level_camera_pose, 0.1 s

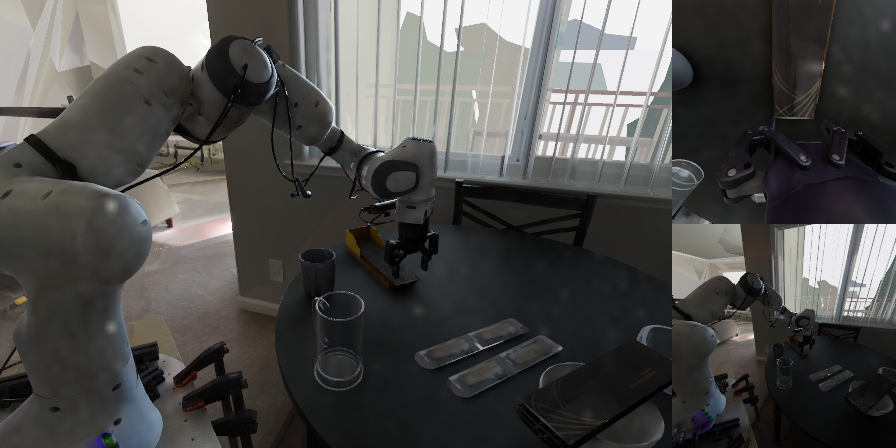R 195 511 874, 1 100 -1, 91 -1 42, 84. Camera 562, 0 39 92, 100 -1 0
R549628468501600499591499542084

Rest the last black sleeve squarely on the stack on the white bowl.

R547629471500600500591500542088
